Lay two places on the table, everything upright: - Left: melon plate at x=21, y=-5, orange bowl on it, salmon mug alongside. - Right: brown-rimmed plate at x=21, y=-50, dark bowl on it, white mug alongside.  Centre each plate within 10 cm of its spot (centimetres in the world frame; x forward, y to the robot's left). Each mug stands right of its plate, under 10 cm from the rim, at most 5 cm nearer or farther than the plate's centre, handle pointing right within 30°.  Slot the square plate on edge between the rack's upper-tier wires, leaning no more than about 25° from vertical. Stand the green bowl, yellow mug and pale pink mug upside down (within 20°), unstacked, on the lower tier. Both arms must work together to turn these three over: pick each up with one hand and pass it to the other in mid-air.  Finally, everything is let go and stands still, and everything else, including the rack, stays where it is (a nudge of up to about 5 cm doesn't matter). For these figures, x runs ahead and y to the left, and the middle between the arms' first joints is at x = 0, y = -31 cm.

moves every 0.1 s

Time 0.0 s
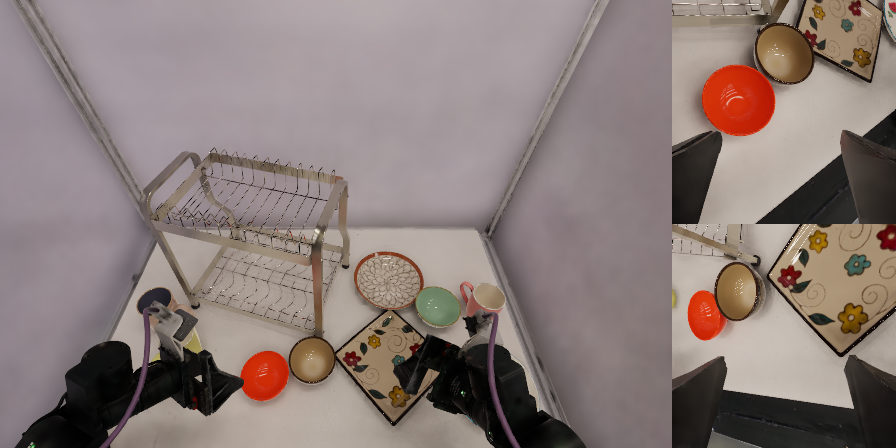C546 R538661309470562572585551491087 L449658311562544565578462451087

R499502504501502504494
R498504508501504508495
R503516513500509511485
R507522517501513513488
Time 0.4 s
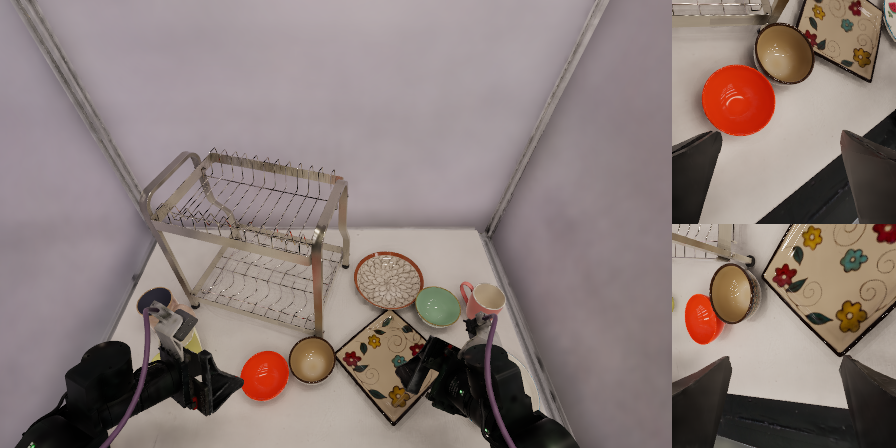C546 R539666310472564572583554485075 L449658311562544565578462451087

R515534520500519515475
R519542522499522515483
R524549521496524515473
R525552519495524514484
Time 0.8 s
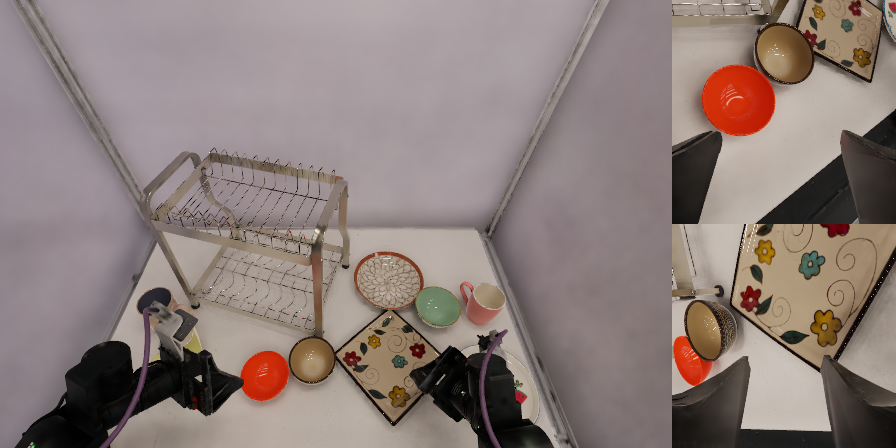C546 R547684314483569571570559460046 L449658311562544565578462451087

R522548513494521512479
R518544508493518510490
R511532504494513508489
R508524502495509506495
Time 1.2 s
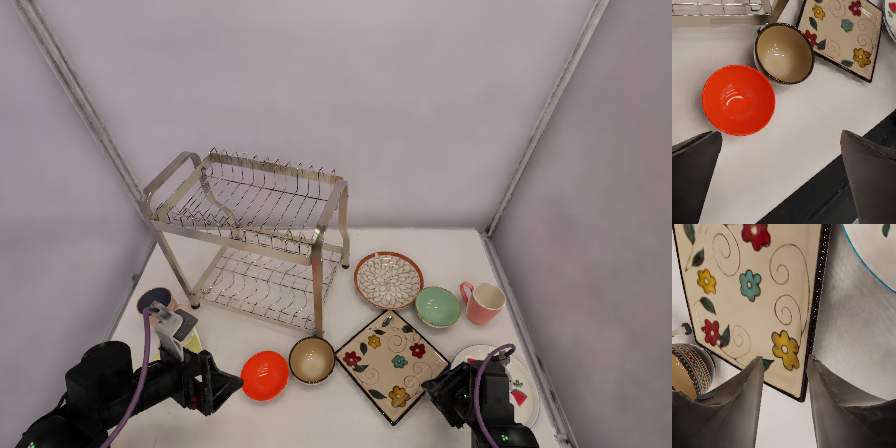C546 R553700314490577564556557440029 L449658311562544565578462451087

R504511503499505504500
R501503505501503502500
R500498506503501502500
R499497506503501501500
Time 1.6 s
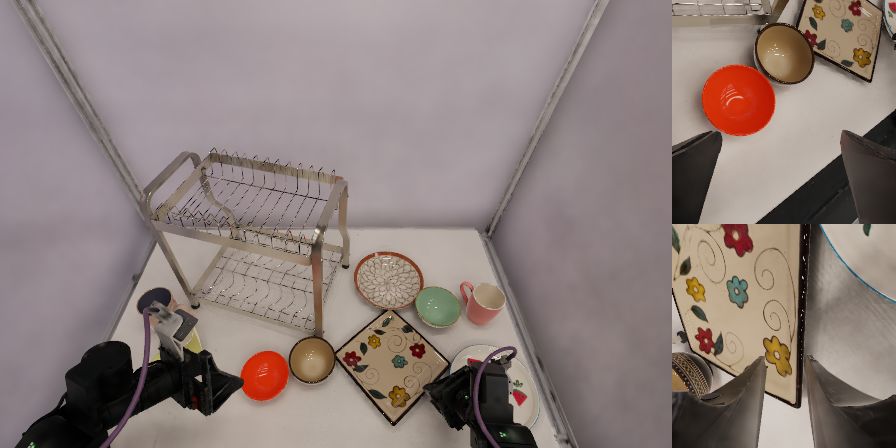C546 R554703314491578562553557437027 L449658311562544565578462451087

R500497505
R499498504
R500499503
R500499502
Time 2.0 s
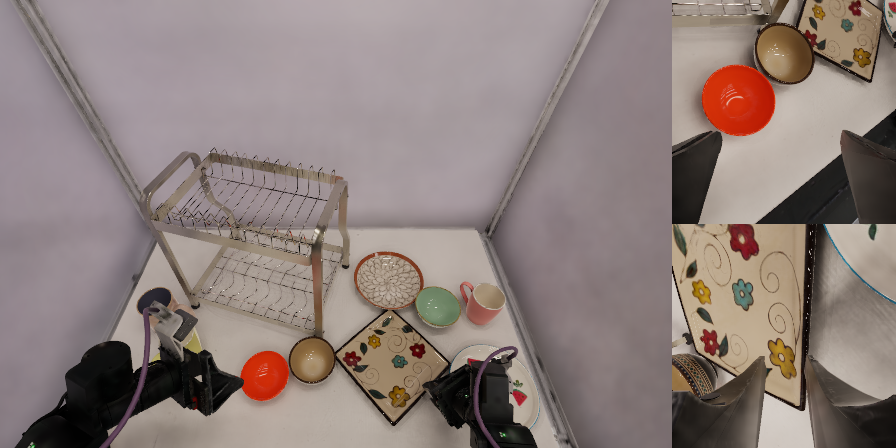C546 R554702315491577564552558437027 L449658311562544565578462451087

hold
hold
hold
hold
R501508503
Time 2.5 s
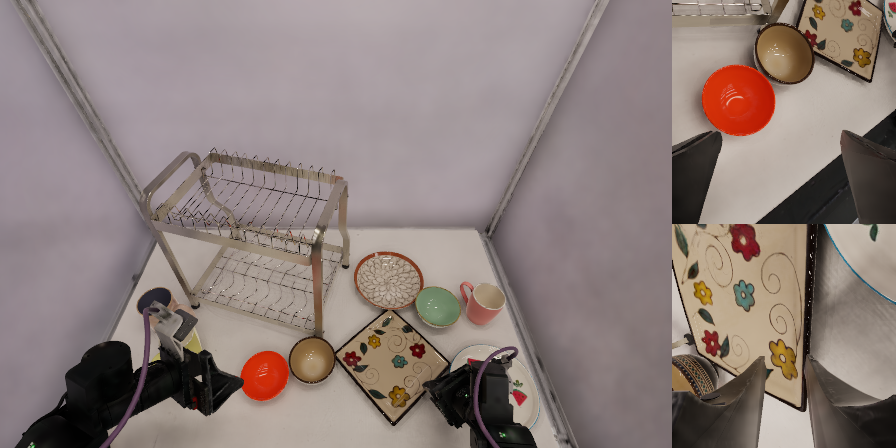C546 R554702315491576564552558437027 L449658311562544565578462451087

R502516506
R502524506
R501524506
R499516507
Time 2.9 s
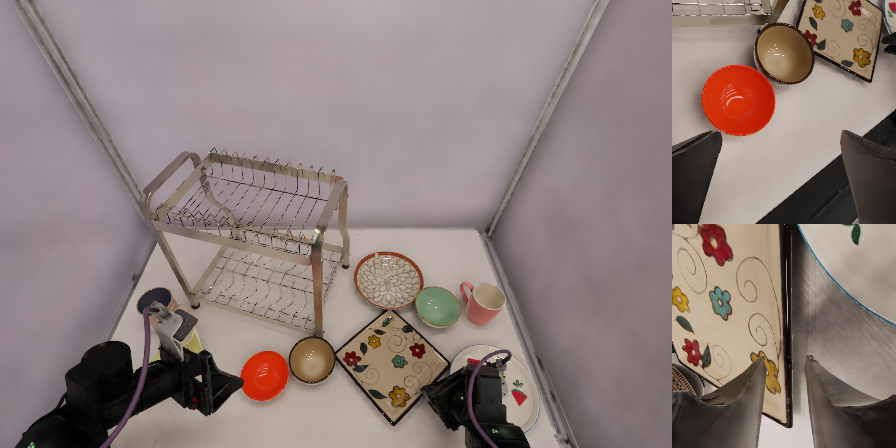C546 R554710315491578561552556435027 L449658311562544565578462451087

R498509510504500499500
R497506511504500499500
R497506510503500499500
R499505508
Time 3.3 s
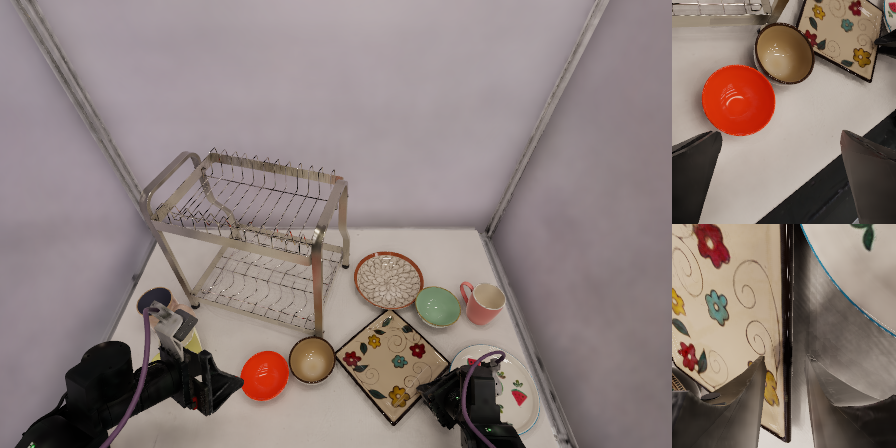C546 R552713316490577563552558437027 L449658311562544565578462451087

R501505508
R500505507
R499507507
R499507507
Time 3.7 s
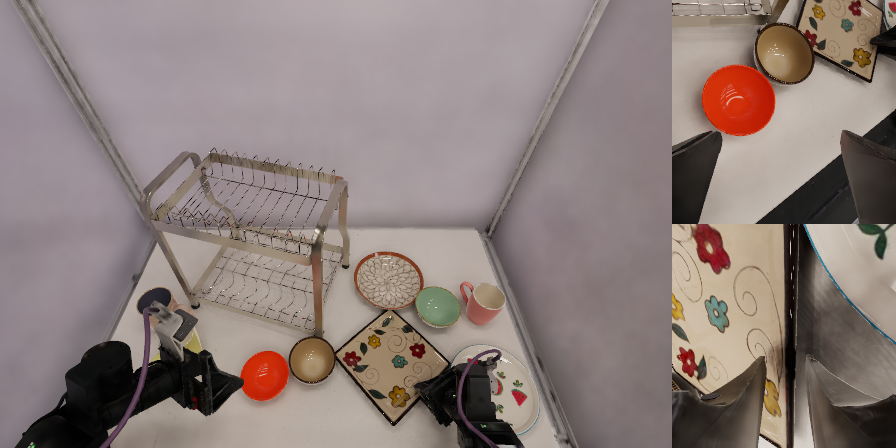C546 R551715318489577563552558438027 L449658311562544565578462451087

R501507504
R502504502
R503505498
R503507495497501498500
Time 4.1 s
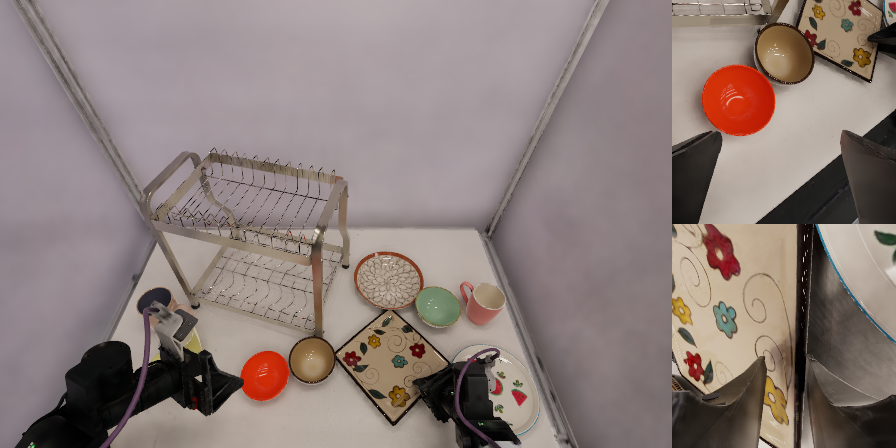C546 R551714320489575565551560439026 L449658311562544565579462451087

R503507495497501498500
R503507495497501498488
R503507495497501498488
R503506495498501498491
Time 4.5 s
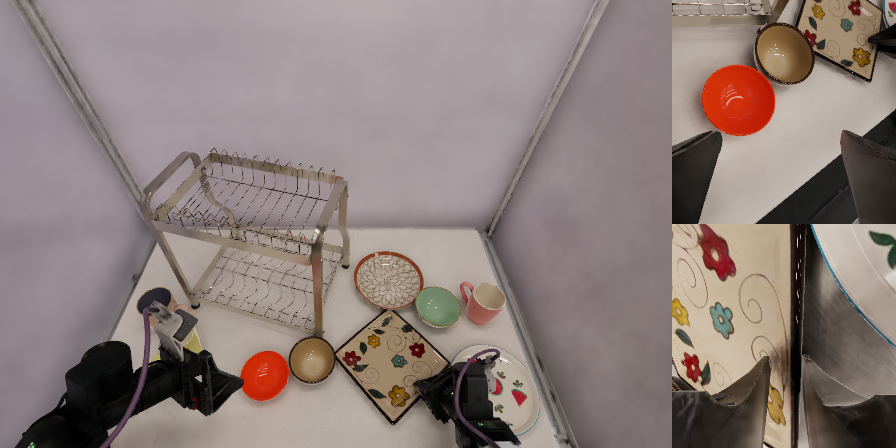C546 R551715320490575565551560438020 L449658311562544565579462451087

R502504496498500498494
R502504496498500498494
R502505495497500498494
R502505495497500498480
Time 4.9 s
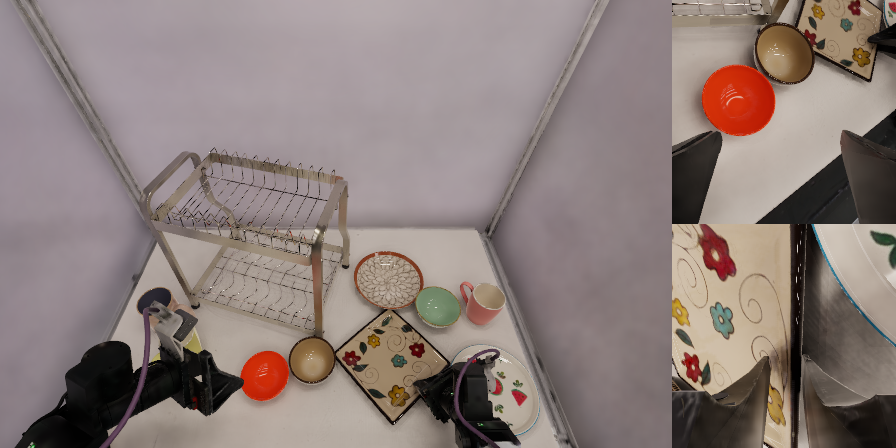C546 R551715320490575565551560439020 L449658311562544565579462451087

R502504496
R502504496
R502504496
R502503496
R502503496
R502503496
R502503496
R502503497
R502503497
R502502497
R502502498
R502502498
R502503498
R502501498
R501501498
R501501498
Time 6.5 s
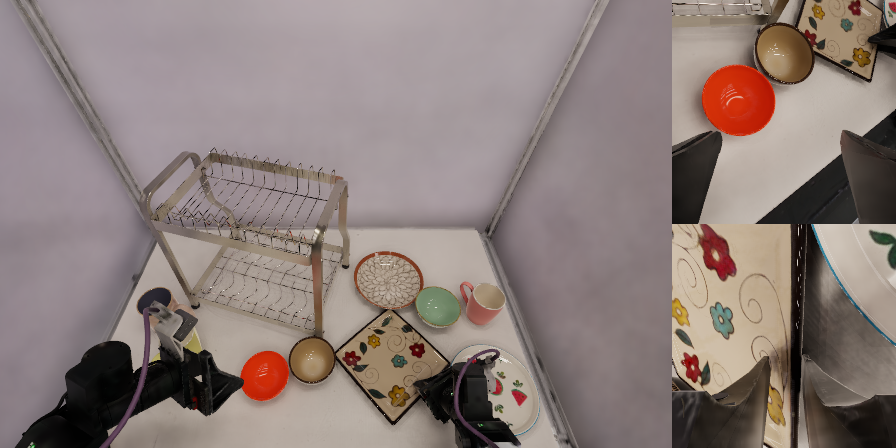C546 R551715320491575565551560439020 L449658311562544565579462451087

hold
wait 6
R501501487493500500490
R501501475487500500490
R500492476487500500490
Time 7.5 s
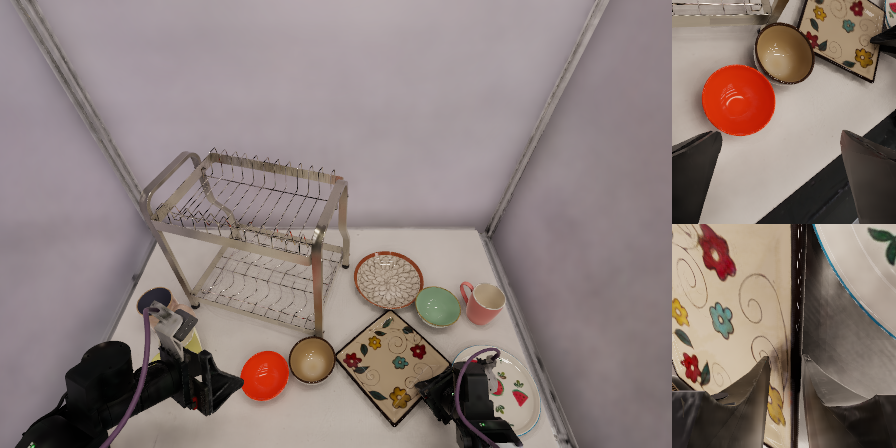C546 R552714318492577563553557437021 L449658311562544565579462451087

R498486479489500501490
R496477486492500503490
R495470491495500504490
R493462496498500505490
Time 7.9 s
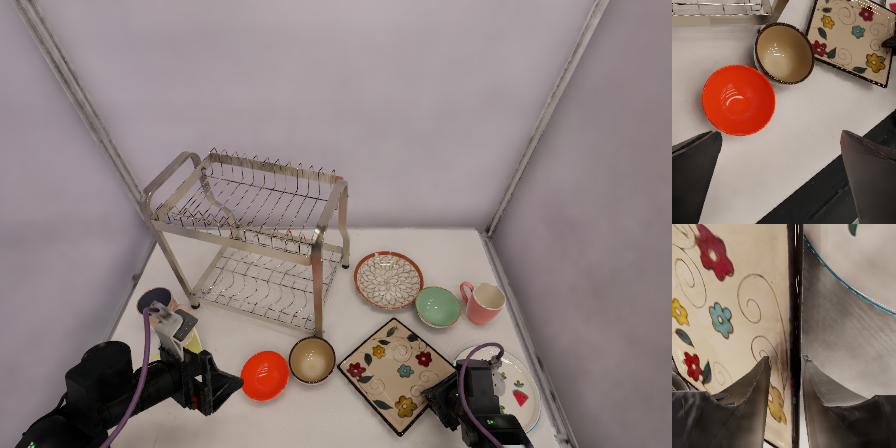C546 R554709313496584554555547431020 L449658311562544565579462451087

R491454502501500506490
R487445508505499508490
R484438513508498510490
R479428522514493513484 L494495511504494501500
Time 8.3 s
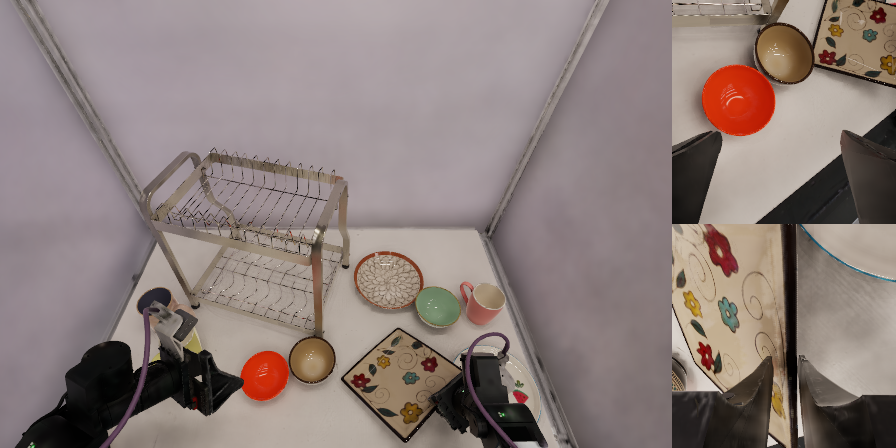C546 R555701308498589546557539428016 L449658311562544565579462451087

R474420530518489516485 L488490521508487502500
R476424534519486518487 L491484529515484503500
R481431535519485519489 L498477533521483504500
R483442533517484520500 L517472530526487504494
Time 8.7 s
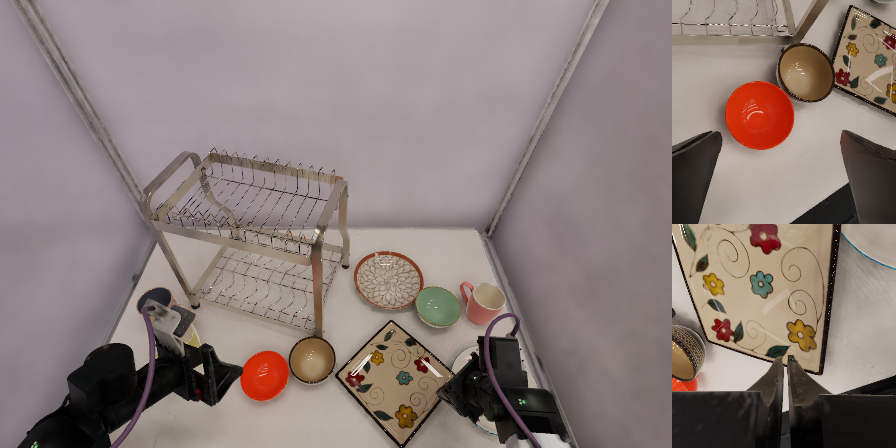C546 R555686309492589546562540433000 L448657316553540575585470456086

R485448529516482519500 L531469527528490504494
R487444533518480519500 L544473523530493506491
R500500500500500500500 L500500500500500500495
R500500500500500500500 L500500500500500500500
